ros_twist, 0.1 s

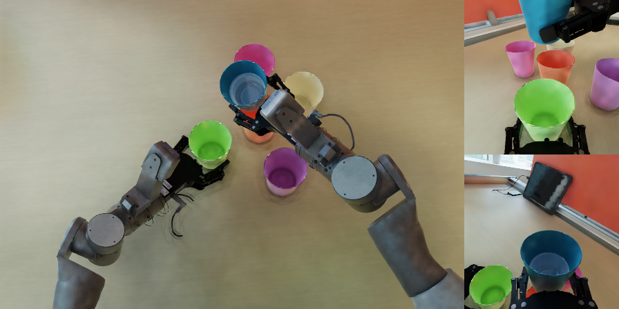R 539 -95 158, 77 56 -32, 64 -73 26, 65. L 485 -16 32, 61 -73 -31, -77 -64 0, 68. Camera 106 -25 1071, 34 -3 -94, -9 -100 0

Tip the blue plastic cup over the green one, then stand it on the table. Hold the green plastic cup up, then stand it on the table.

right_twist: {linear: {x: -0.023, y: -0.237, z: -0.005}, angular: {x: 0.67, y: 0.45, z: -0.68}}
right_gripper: {position: 0.053}
left_twist: {linear: {x: 0.000, y: 0.000, z: 0.000}, angular: {x: 0.00, y: 0.00, z: 0.00}}
left_gripper: {position: 0.070}
